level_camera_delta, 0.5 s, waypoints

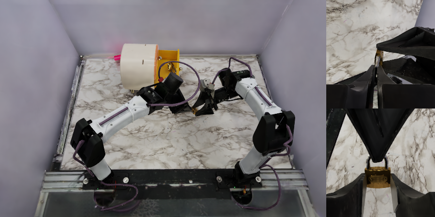R 149 765 423, -90 39 -21, -21 6 98, 37. L 114 748 423, 59 71 38, 70 -69 18, 5. Camera 962, 0 87 49, 100 0 0

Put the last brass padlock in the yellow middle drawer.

R498499496497500502463 L493492495499501498495
